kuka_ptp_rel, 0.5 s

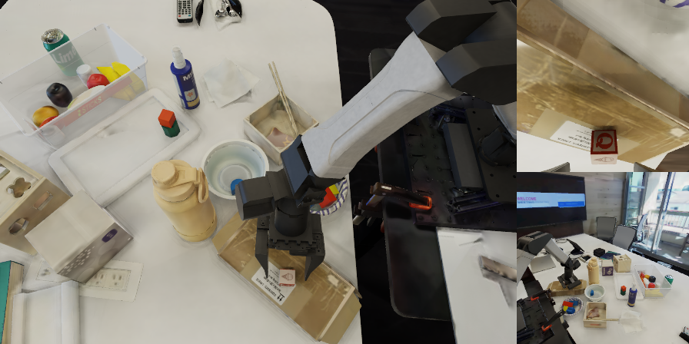R joints 18 135 77 -26 -21 109, 376 228 91, -1 37 -93, -100 0 1, 69. Camera 424 341 723, 3 -45 -89, -100 -7 0

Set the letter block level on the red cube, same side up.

PTP_REL {A1 -0.05, A2 2.23, A3 -0.27, A4 1.24, A5 -0.14, A6 -0.07}
GRIP(68.3)
